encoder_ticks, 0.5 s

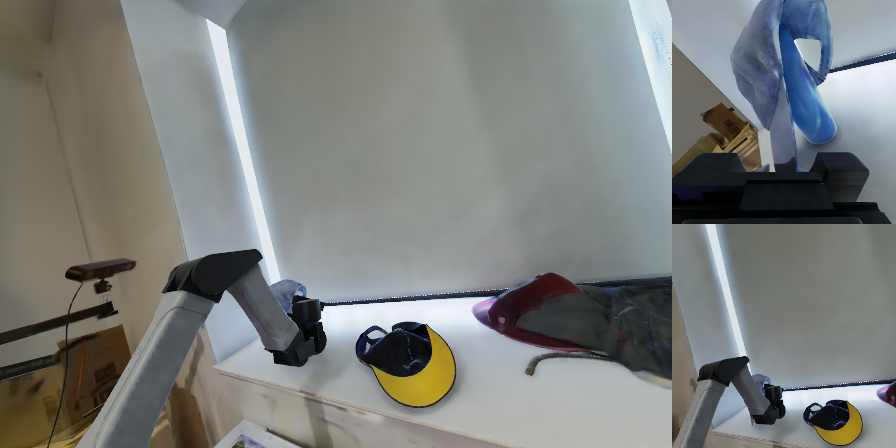R joints 5 131 61 56 -69 22, 421 204 56, 26 96 -9, 78 -26 -57, 33. Camera 38 -399 354, 80 60 2, 58 -77 -26
2108,3541,2737,2687,1265,2294,33

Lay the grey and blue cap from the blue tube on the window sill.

2188,3502,2678,2772,1368,2330,17
